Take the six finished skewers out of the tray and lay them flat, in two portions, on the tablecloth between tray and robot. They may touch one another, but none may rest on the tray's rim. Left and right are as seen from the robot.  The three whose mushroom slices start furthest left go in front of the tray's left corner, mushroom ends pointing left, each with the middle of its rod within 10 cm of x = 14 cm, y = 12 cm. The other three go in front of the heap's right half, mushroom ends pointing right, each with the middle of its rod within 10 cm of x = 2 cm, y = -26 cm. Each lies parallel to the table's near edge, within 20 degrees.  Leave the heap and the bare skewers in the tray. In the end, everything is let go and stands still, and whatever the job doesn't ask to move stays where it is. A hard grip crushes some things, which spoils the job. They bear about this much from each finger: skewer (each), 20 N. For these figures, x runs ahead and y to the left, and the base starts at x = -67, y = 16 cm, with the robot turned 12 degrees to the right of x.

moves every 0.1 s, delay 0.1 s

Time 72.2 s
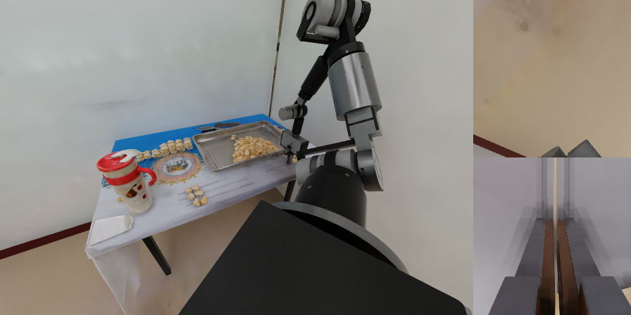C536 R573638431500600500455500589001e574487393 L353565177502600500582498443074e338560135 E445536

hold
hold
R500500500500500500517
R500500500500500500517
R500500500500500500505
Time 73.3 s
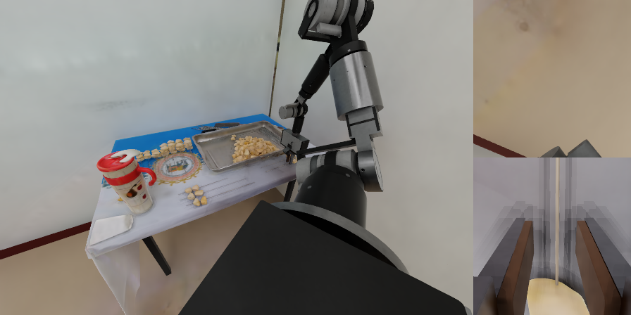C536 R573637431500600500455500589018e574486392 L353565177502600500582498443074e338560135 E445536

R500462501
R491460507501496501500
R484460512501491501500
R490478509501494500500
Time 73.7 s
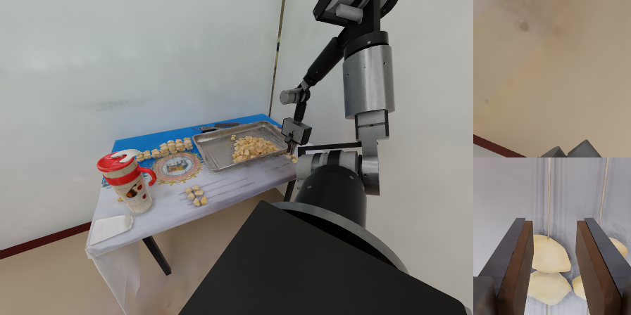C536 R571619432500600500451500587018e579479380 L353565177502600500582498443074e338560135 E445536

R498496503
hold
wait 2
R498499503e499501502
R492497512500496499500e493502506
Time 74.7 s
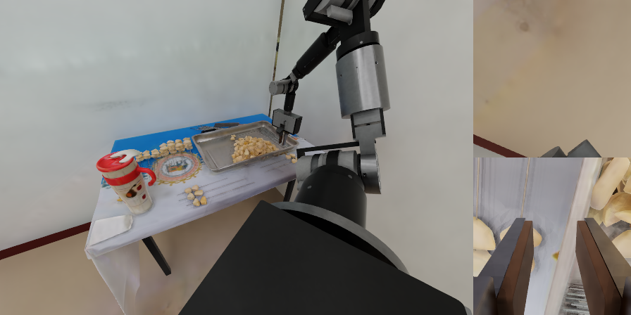C536 R563614444502600502439500579018e573479383 L353565177502600500582498443074e338560135 E445536

R453498545501483497500e463520527
R447501545501481498500e461524528
R443504542500480499500e460529528
R441509538499481499500e461533528
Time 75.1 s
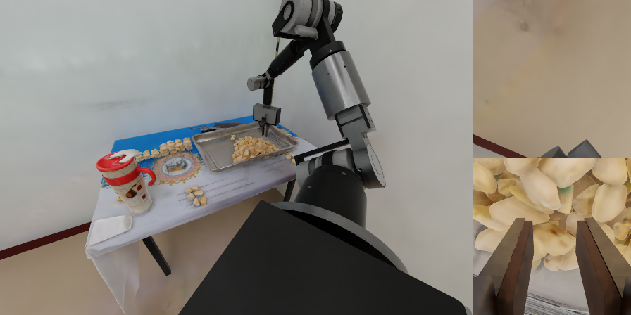C536 R538612466505600505417501556018e555489395 L353565177502600500582498443074e338560135 E445536

R441512533498482499500e463537527
R444515528498482500500e465538524
R449518523498483501500e469539521
R455520518498485502500e473539518
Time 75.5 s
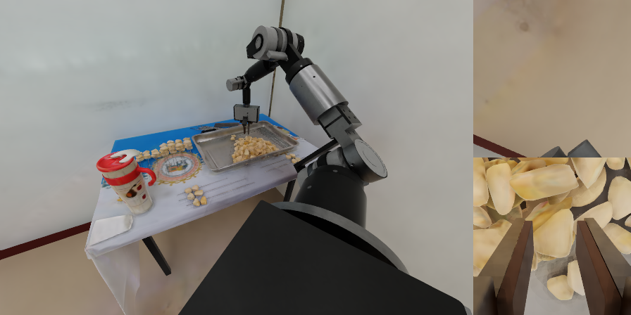C536 R513617480504600504405503530018e539505406 L353565177502600500582498443074e338560135 E445536

R462520514498488502500e477537515
R469518511498490501500e481534513
R477516508498491501500e486528510
R485512505499494501500e490521506
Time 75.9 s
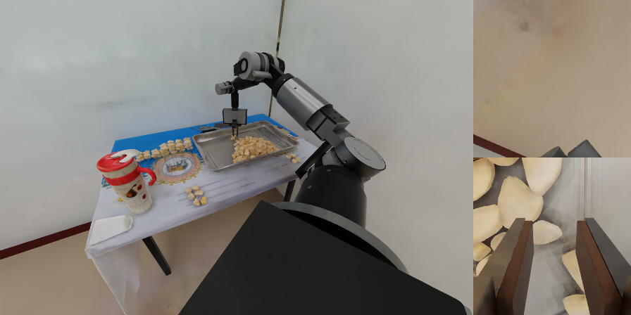C536 R497625486501600501401501512018e530520412 L353565177502600500582498443074e338560135 E445536

R492507502499497501500e495511503
R497502501e498505501
hold
hold
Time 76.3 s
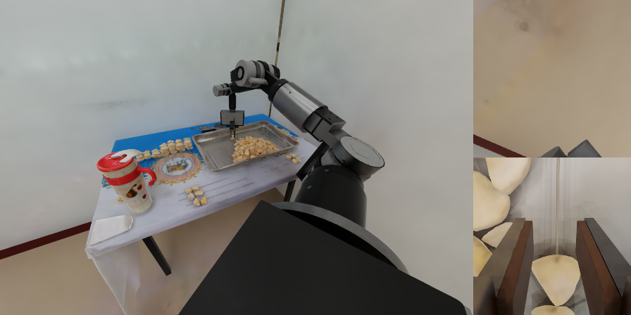C536 R494627487500600500400500507018e527525414 L353565177502600500582498443074e338560135 E445536

hold
hold
R499502498500500500491
R497504496500500500491
R498506497
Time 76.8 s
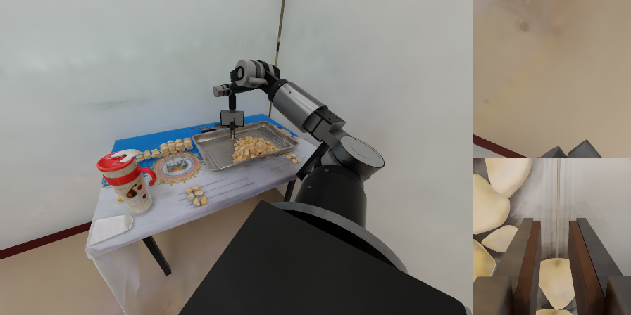C536 R494628486500600500400500507011e527525414 L353565177502600500582498443074e338560135 E445536

R500508499
R500508500
R500507500
R500506500
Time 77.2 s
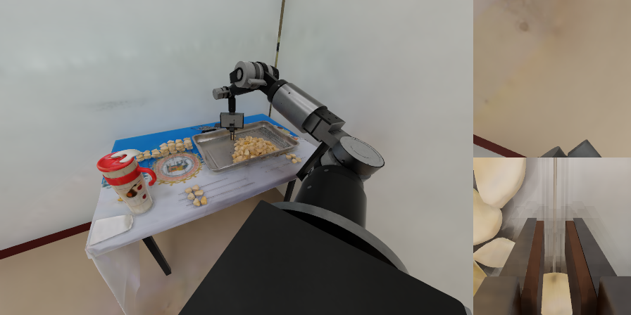C536 R493631486500600500400500507009e526526414 L353565177502600500582498443074e338560135 E445536

R500505500
R500505500
R500505500
R500504500
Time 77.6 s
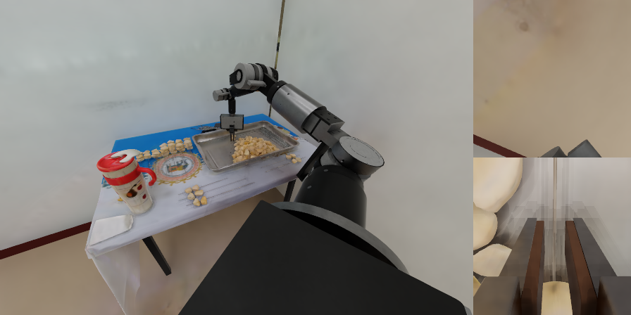C536 R493634486500600500400500507009e526527414 L353565177502600500582498443074e338560135 E445536

R500504500
R500504500
R500503500
R500502500
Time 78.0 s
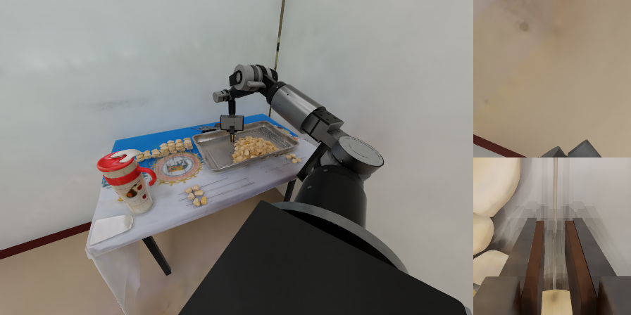C536 R493635486500600500400500507009e526528415 L353565177502600500582498443074e338560135 E445536

R500502500
R500503500
R500503500
R500502499
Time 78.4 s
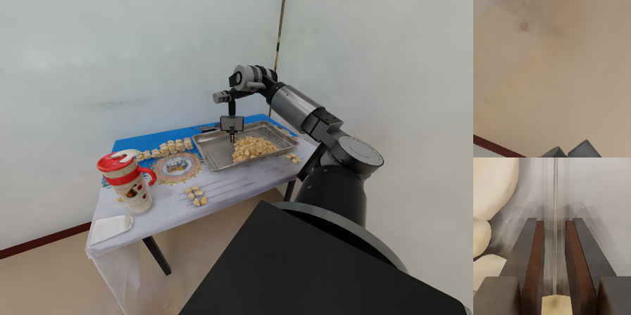C536 R493636486500600500400500507009e526528415 L353565177502600500582498443074e338560135 E445536

R500502499
R500502500
R500502500
R500502500
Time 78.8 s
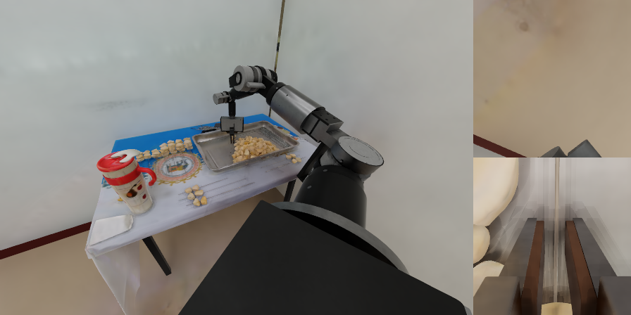C536 R493637486500600500400500507009e526529415 L353565177502600500582498443074e338560135 E445536

R500502500
R500503500
R500502500
hold
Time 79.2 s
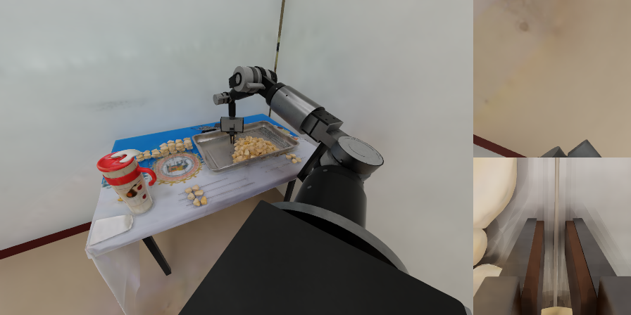C536 R493638486500600500400500507009e526529415 L353565177502600500582498443074e338560135 E445536

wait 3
R500501500500500500495
R500501500500500500495
R499500501
R499499500
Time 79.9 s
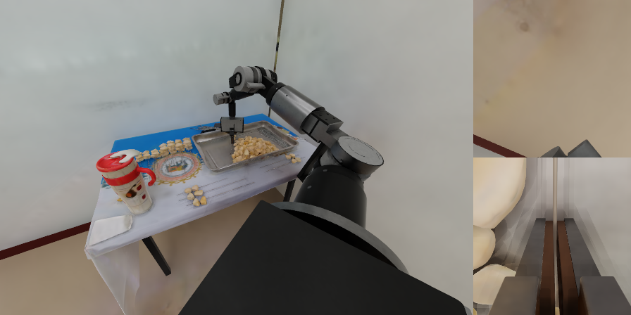C536 R493638486500600500400500507001e526529415 L353565177502600500582498443074e338560135 E445536

hold
hold
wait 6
R500493500
R500486500
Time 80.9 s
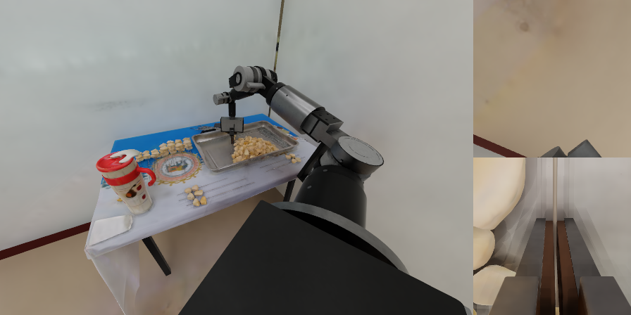C536 R493638485500600500400500507001e526529415 L353565177502600500582498443074e338560135 E445536

R500478501
R500472501
R500469501
R500467501
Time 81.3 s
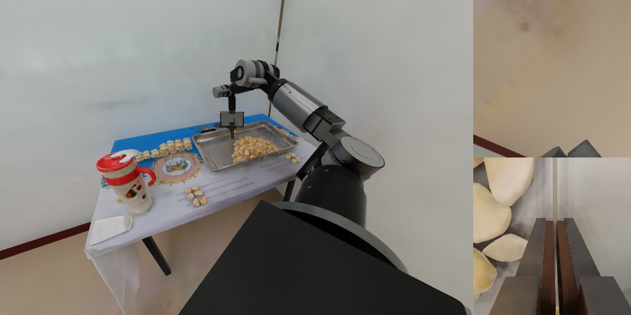C536 R493627485500600500400500507001e527523413 L353565177502600500582498443074e338560135 E445536

R506471495501505500500
R513476489501509500500
R509486493500505500500
R502496499
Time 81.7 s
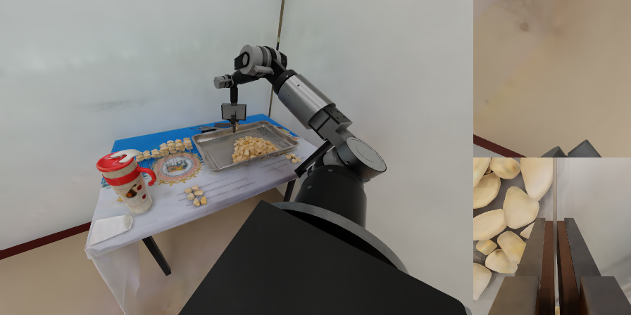C536 R497616483500600500401500515002e531515410 L353565177502600500582498443074e338560135 E445536

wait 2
R501500500e501499500
R506499498500502500500e503495498
R513497495501504499500e506488495
R519496492501506498500e510482492
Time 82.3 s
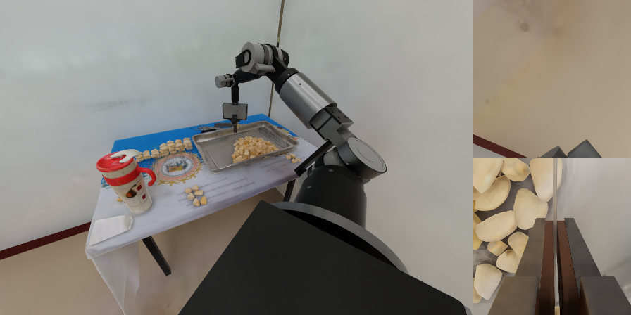C536 R499615482500600500402500518002e532512409 L353565177502600500582498443074e338560135 E445536

R525496489501508499500e513478490
R532496486502510499500e516474486
R538495482502511498500e519471484
R544495478501513499500e522471482
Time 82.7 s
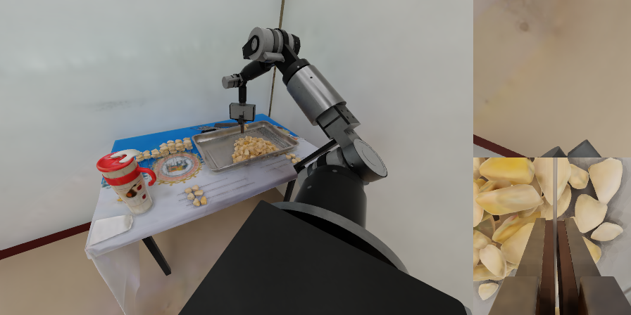C536 R509614477502600502404502529001e537504405 L353565177502600500582498443074e338560135 E445536

R549496474501515500500e525470480
R554498470501515499500e528470478
R556499465501516500500e530472476
R556501460501518501500e531473474
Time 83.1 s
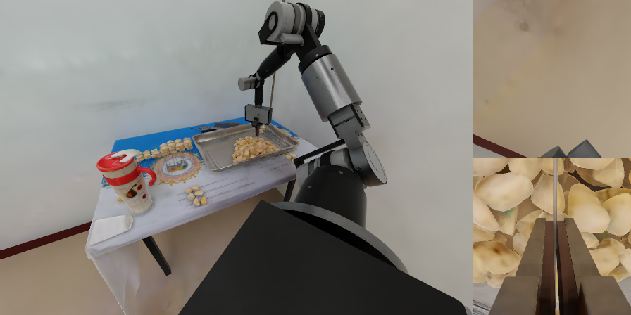C536 R531613466505600503413502550001e548491396 L353565177502600500582498443074e338560135 E445536

R556503456500518501500e531476474
R552504453500517501500e531479474
R548506452500517502500e530482475
R542507453499516502500e528486477
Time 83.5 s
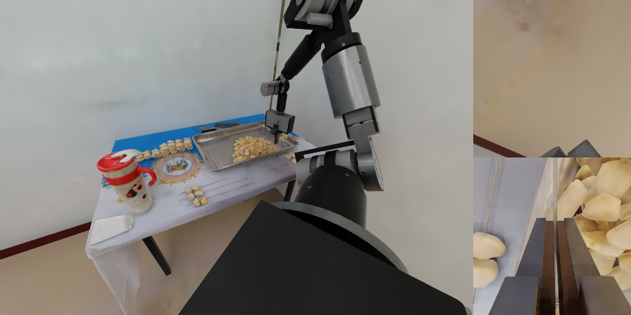C536 R558615444504600503433500574001e563480384 L353565177502600500582498443074e338560135 E445536

R536507455498515502500e525489480
R529507460499512502500e522491482
R522506466499510502500e518493484
R515504474499507502500e513496489
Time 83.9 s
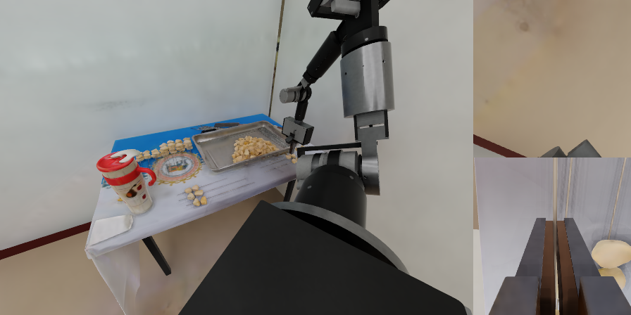C536 R573619425501600501451500587001e573475375 L353565177502600500582498443074e338560135 E445536

R508502486500504501500e508498493
R503501495e503499498
hold
hold
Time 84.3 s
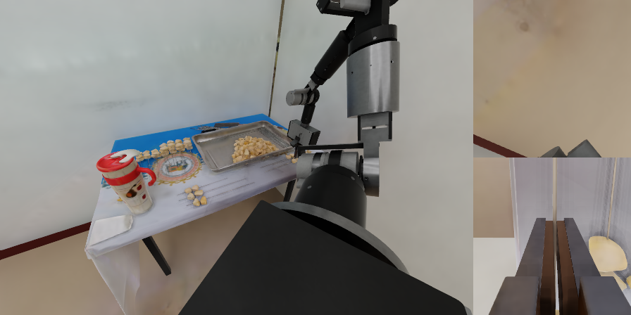C536 R576620420500600500456500590001e576475374 L353565177502600500582498443074e338560135 E445536

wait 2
R501512501500500499500e498506511
R502538502e498519535
R500554499e500530548
R499544494e502526538
R499518495e501511515
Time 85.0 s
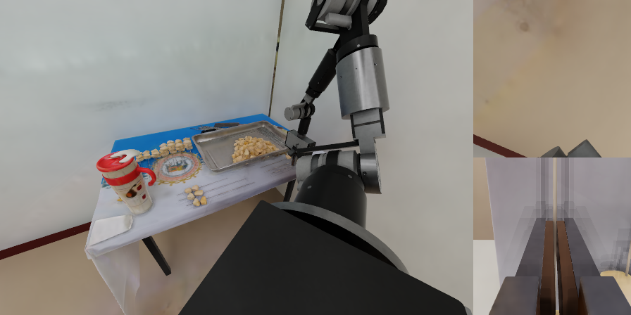C536 R576636421501600501456499590001e576482386 L353565177502600500582498443074e338560135 E445536

R500503498
hold
hold
hold
R500500500500500501517
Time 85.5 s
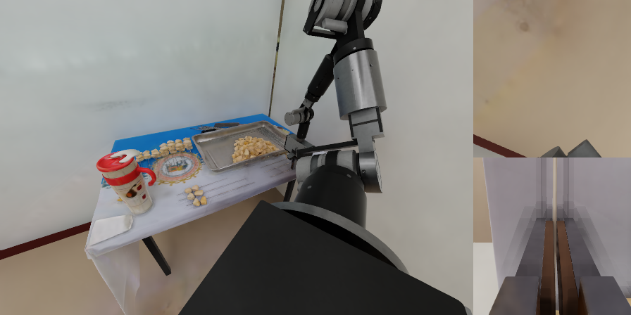C536 R576638420501600500456500590001e576484389 L353565177502600500582498443074e338560135 E445536

R500500500500500501517
R500500500500500500505
hold
hold
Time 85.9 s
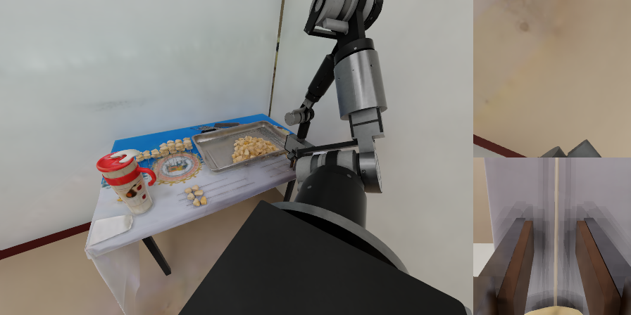C536 R576638420500600500456500590018e577484388 L353565177502600500582498443074e338560135 E445536

hold
R500490500
R500480500
R499470502
R499462502
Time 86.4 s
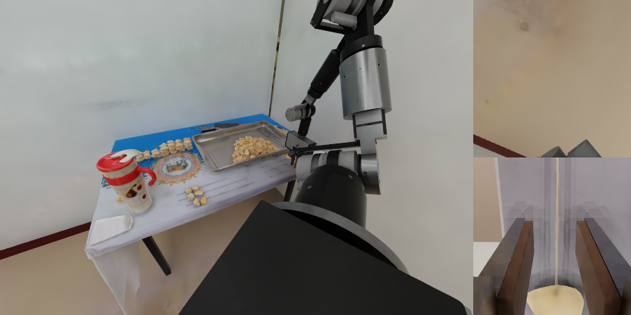C536 R576632420500600500456501590018e580481384 L353565177502600500582498443074e338560135 E445536

R499478502
R499495501
hold
hold
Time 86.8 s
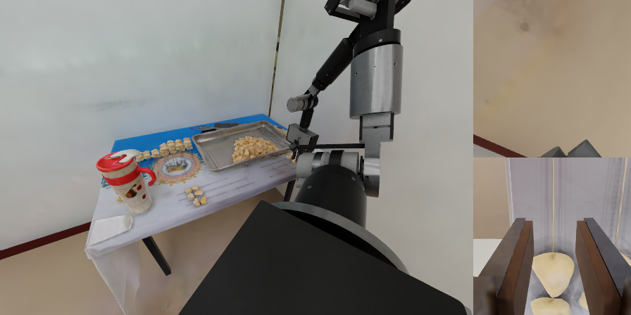C536 R576625420500600500456500590018e583477376 L353565177502600500582498443074e338560135 E445536

hold
R500485500500500500540
R500470500500500500540
R499464502500500500533
R499461502500500500517
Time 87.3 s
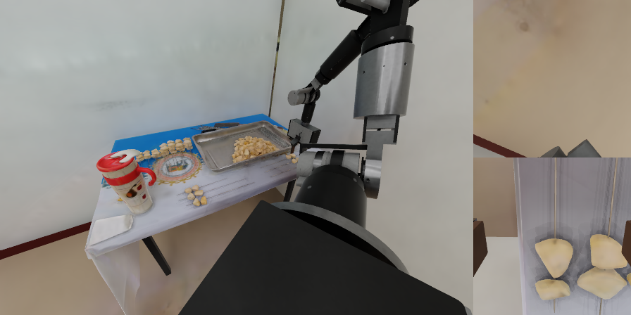C536 R576616420500600499456501590064e585474369 L353565177502600500582498443074e338560135 E445536

R499463502
R500466502
R500481501
R499496501
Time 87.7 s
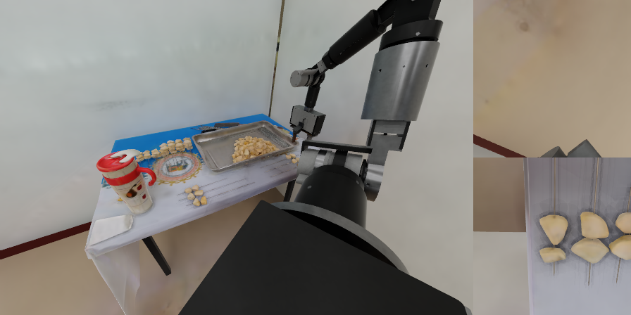C536 R576601420500600499456501590074e588471358 L353565177502600500582498443074e338560135 E445536

hold
hold
hold
hold
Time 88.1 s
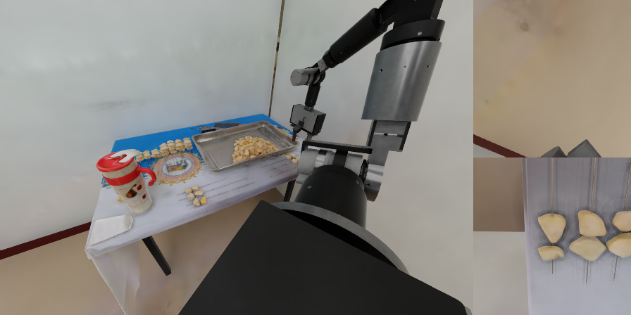C536 R576601420500600500456500590074e589470357 L353565177502600500582498443074e338560135 E445536

hold
hold
hold
hold
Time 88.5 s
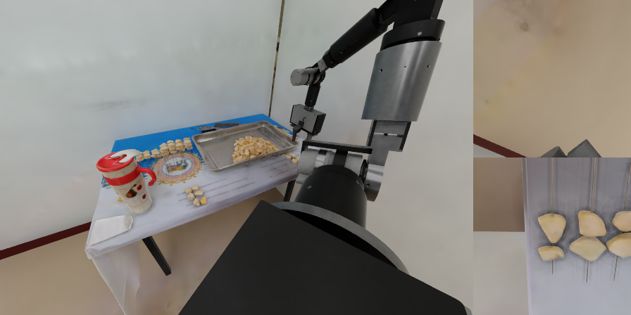C536 R576601420500600500456500590074e589470357 L353565177502600500582498443074e338560135 E445536

hold
hold
hold
hold
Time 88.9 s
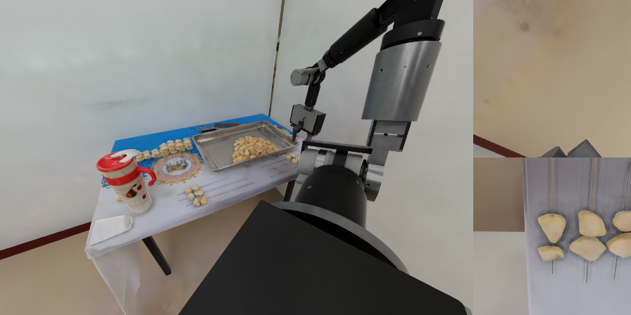C536 R576601420500600500456500590074e589470357 L353565177502600500582498443074e338560135 E445536

done
